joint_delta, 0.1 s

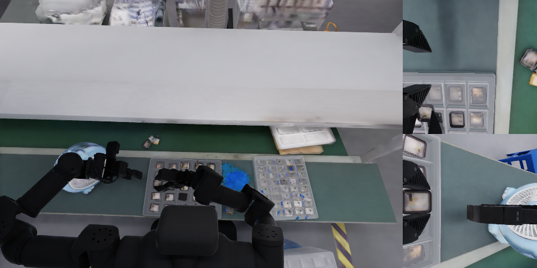R joints -29 -16 57 -129 -8 75 39, 285 174 82, 0 70 -71, 100 -1 0, 39. L joints -50 90 -57 -117 155 58 53, 305 282 105, 0 -27 -96, -1 -96 27, 52. Camera 68 -34 1157, 41 0 -91, 3 -100 1

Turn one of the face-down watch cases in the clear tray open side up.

R480528523522506528493490 L502490499482507478543499
